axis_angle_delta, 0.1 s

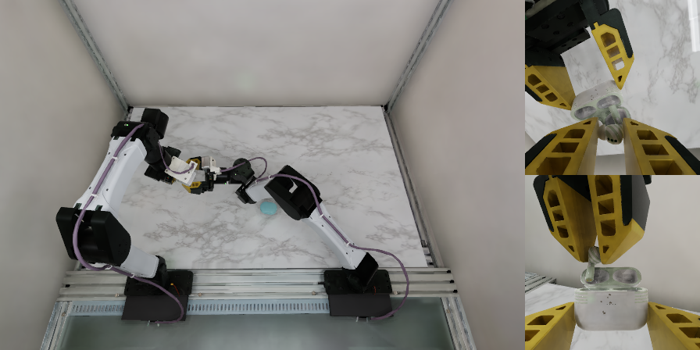R 310 240 146, -13 96 24, 98 8 18, 59. L 287 258 188, 14 -11 -98, -91 37 -17, 21. Camera -167 -6 951, 51 -1 -86, -1 -100 1

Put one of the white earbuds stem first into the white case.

right position: 0.0 0.0 0.0; gripper: 5.4
left position: 0.1 -0.3 -0.2; rotation: -0.85 -0.28 -0.44 1.6; gripper: 1.6
